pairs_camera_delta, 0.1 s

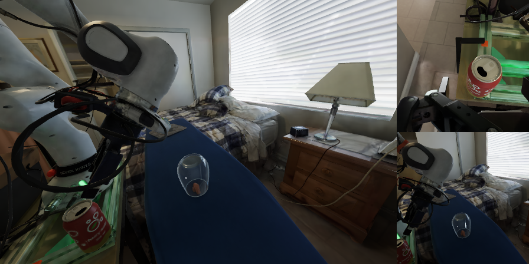R -237 113 276, -49 87 -4, -54 -27 79, 87. Camera 289, -11 -92 -38

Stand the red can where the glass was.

position x=-6 y=+17 z=+3 rotation rx=+2.2 ry=+15.1 rz=+3.5
